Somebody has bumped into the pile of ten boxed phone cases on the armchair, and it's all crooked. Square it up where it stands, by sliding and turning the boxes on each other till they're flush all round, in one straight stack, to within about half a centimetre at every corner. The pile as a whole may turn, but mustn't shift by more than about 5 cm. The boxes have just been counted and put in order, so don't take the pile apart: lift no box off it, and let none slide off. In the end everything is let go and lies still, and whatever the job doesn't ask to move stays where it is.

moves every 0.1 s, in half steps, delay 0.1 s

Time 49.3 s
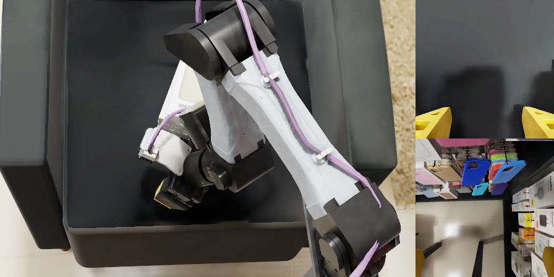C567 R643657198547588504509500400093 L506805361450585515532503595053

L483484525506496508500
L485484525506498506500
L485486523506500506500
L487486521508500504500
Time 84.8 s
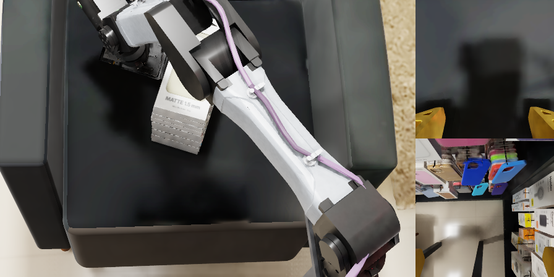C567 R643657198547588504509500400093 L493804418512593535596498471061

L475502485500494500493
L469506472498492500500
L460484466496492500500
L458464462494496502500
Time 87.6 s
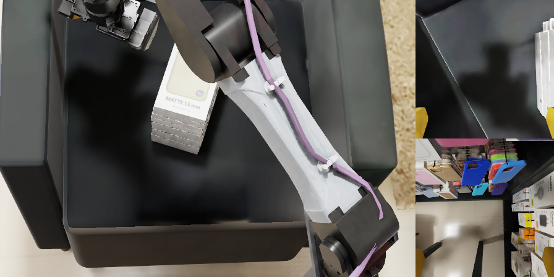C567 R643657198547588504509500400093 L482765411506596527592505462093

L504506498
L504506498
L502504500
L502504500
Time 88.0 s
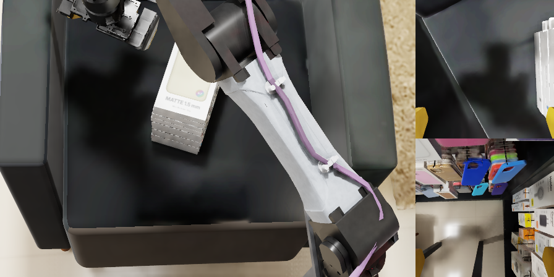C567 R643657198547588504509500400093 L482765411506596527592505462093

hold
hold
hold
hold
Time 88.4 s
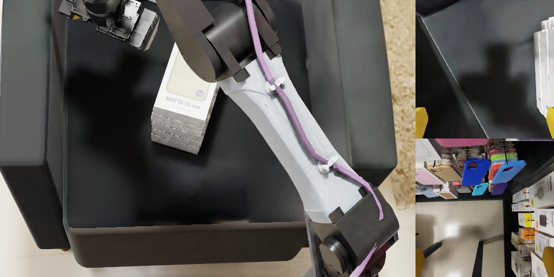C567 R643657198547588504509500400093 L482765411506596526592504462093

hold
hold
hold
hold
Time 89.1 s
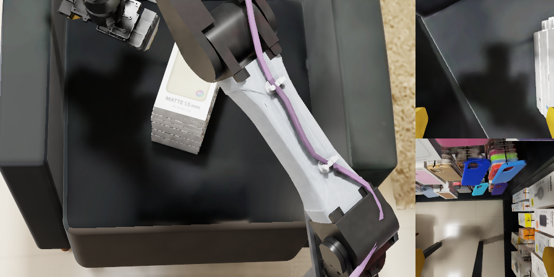C567 R643657198547588504509500400093 L482765411506596526592504462093

done
